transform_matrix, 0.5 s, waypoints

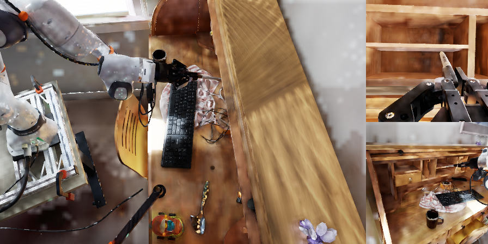R 673 -203 290, 89 -31 -32, 32 95 -1, 13. Camera 391 -693 1015, 19 41 -89, 90 -44 -1
matrix: -0.308 0.324 0.895 0.673 0.096 0.946 -0.309 -0.203 -0.947 -0.009 -0.322 0.290; gripper: 0.013

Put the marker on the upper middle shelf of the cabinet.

matrix: -0.302 0.309 0.902 0.684 0.098 0.951 -0.293 -0.201 -0.948 0.000 -0.318 0.304; gripper: 0.000
